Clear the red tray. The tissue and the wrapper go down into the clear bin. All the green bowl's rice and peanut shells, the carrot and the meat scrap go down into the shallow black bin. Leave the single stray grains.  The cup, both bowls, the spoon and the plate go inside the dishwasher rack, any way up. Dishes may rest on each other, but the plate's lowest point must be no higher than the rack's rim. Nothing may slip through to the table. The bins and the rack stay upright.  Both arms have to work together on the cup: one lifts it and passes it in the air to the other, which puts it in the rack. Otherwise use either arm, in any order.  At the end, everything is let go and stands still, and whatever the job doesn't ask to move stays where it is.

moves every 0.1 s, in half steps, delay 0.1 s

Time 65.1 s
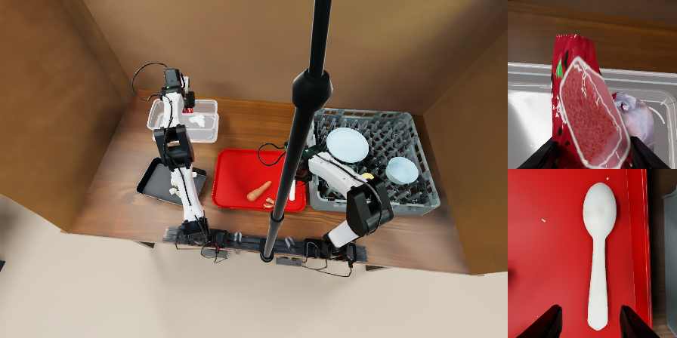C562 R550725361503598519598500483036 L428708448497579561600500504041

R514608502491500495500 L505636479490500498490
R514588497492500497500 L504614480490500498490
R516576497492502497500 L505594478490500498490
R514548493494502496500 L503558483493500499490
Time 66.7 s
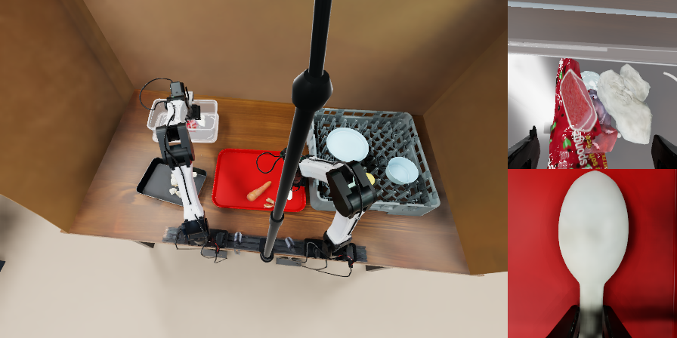C562 R550745364503598517599500483015 L429722443500587550600498504070

R512470496504502500490 L544362458512520507500
R510430497507502501490 L576404418504532509500
R505390506513500503490 L600438386497540508500
R499358521516500505490 L618458373493548508494
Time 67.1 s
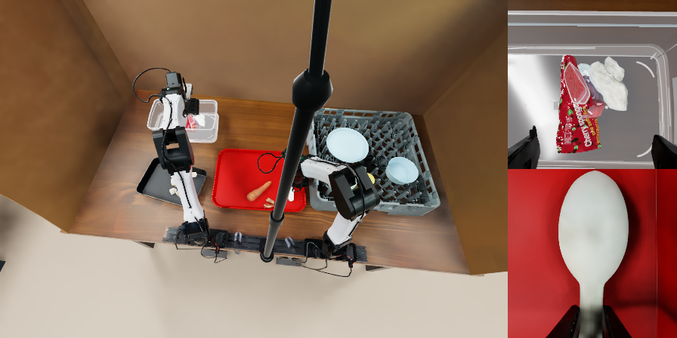C562 R552741360505599514599498483015 L434707434501587550600501496070

R494340538519500506490 L617464371493550508494
R519348553516500505490 L614468370494548510500
R544364563513500505490 L612474369494546510500
R582398580508496503490 L609482368493546508500
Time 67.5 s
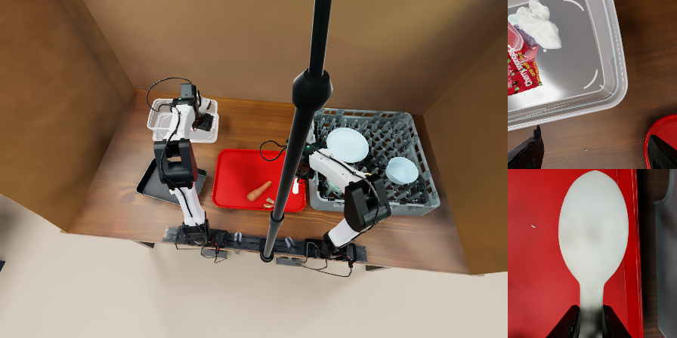C562 R554721363505599516598498482015 L452706412510591540596502471065

R603424592506492504490 L604490368493544508500
R618450598501486502490 L601500370493540508500
R620466595496482500490 L600508368493538508500
R614472591498480501490 L596514368494536510500
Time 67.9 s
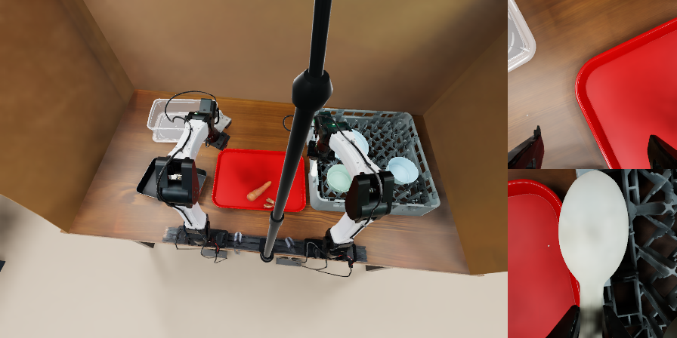C562 R574710377506599516598498478015 L471708390516594529586501449065

R611474586501480502490 L592518370494534510500
R600484571502482504490 L588520372494530510500
R592492564504484503490 L587522373493526508500
R586500556504488503490 L580522378493522508500
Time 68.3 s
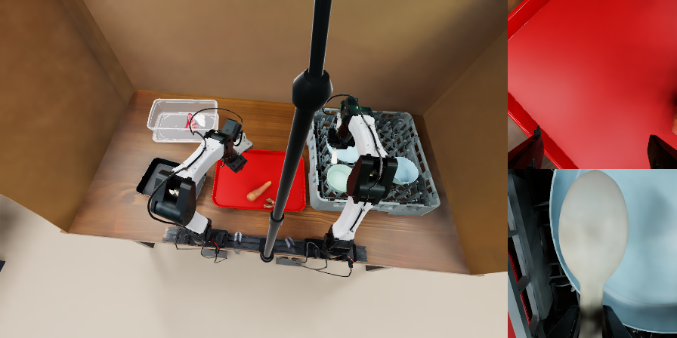C562 R595710390506599513598497482015 L489713368518597518570500429065

R586504551504490503490 L577522384493518508500
R570504543504490503490 L554514411496510506500
R557502534504492503490 L535508436500504504500
R527494523504492504490 L514498469
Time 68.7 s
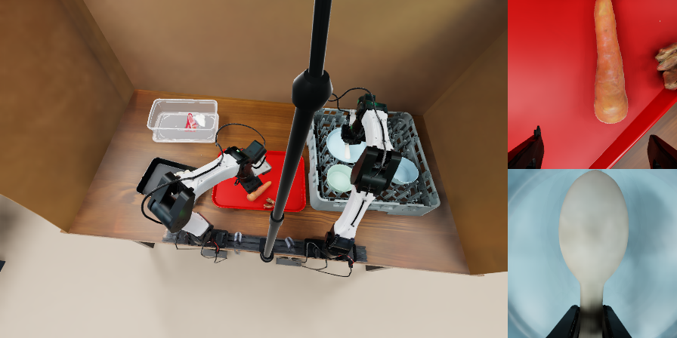C562 R609713397506599513599496484015 L503719349517598509557497418065

R508488516504494504490 L502492490504494500500
R496484511504496504490 L497488499506494499500
R495484512506496504490 L496488502506494499500
R496486511504498504490 L496488502506496499500
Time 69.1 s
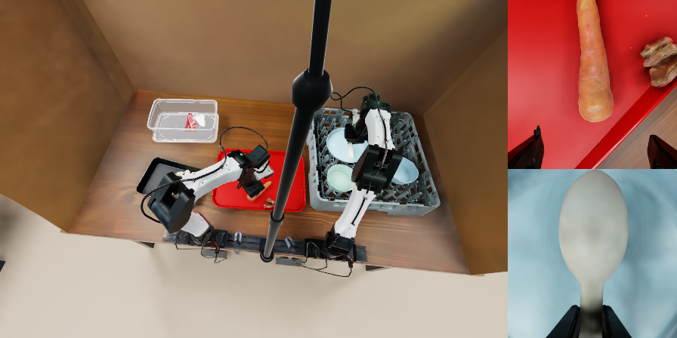C562 R612714398505599513599497486015 L504719347516598508557497418065

R495486509504498504490 L496488502506496499500
R497488508 L498490501
R498494505 L497496499
hold
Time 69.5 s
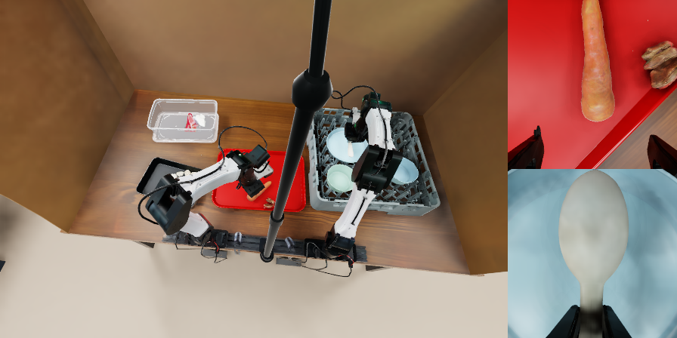C562 R611712399504599515599498487015 L504718347517598510559498419065

hold
hold
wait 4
R501514502 L504520498
R501530506 L507538496500498500500
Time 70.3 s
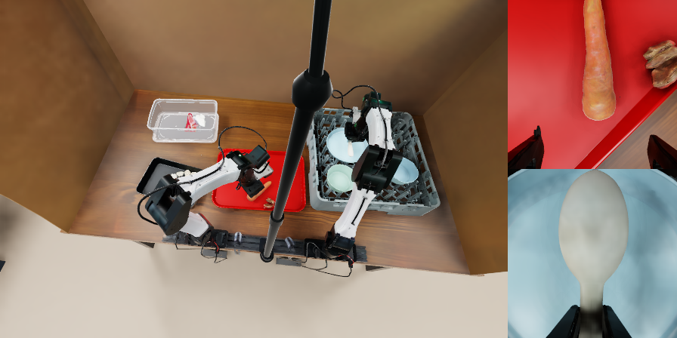C562 R611712400503599515599499487015 L503718347516598511559499419065

R501544506 L512570496500494500500
R498558501 L513592498499492503500
R496550493494500501490 L510604502496492504500
R496534491494500501490 L507600505495494507500
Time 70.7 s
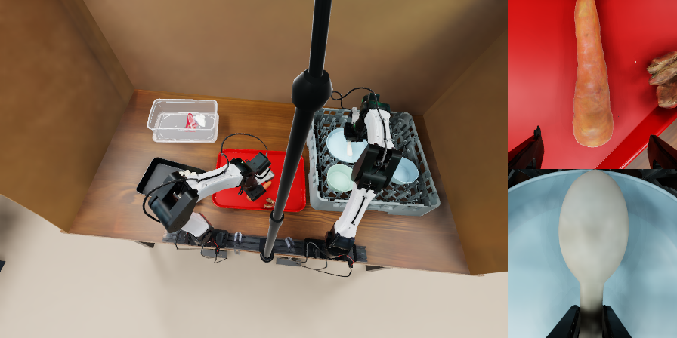C562 R612715402504598518599499487015 L506726347519597513560499420065

R497520490 L507582510496496504500
R496516493 L506570508496498504500
R496516493496500500520 L503544505
R496516493496500500520 L498526501
